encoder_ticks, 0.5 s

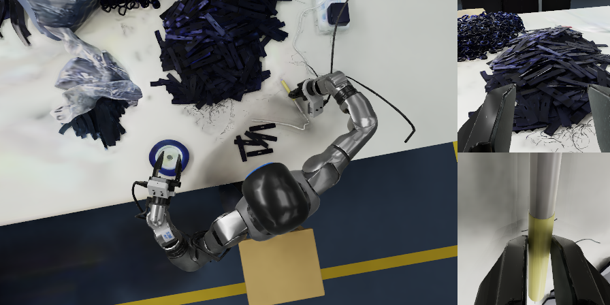R joints -39 -79 43 18 -87 -57 -20, 247 -264 21, 25 36 -90, -2 93 37, 12. L joints 8 53 54 -38 -70 44 -34, 244 182 244, 75 -66 -4, -66 -75 1, 40. Camera 133 69 1112, 5 -4 -100, -51 -86 1
1609,1146,2533,2251,1059,1395,1824,12,2138,2651,2661,1614,1249,2547,1659,40

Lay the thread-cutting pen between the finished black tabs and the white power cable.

1620,1141,2536,2260,1052,1406,1822,0,2138,2651,2661,1614,1249,2547,1659,41
